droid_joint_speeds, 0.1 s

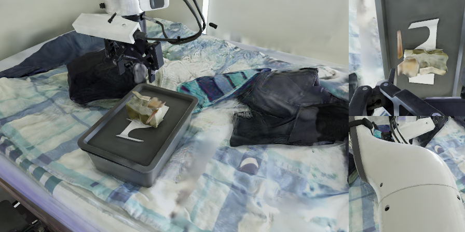R joints -1 0 -9 -93 0 95 -23, 558 -97 333, 2 0 -100, -20 98 -1, 88. Camera 194 -504 657, 60 47 -65, 62 -79 0

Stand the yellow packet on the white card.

[0.00, 0.00, 0.00, 0.00, 0.00, 0.00, 0.00, 0.00]
